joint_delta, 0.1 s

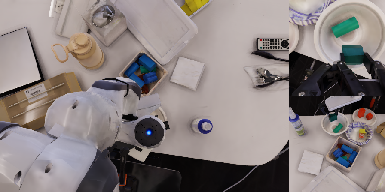R joints -2 32 -11 -148 79 175 63, 308 -170 101, -1 0 -100, 42 -91 -1, 38. Camera 338 -153 1177, 8 1 -100, 17 -98 0

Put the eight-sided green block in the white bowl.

R472562532556571518431462
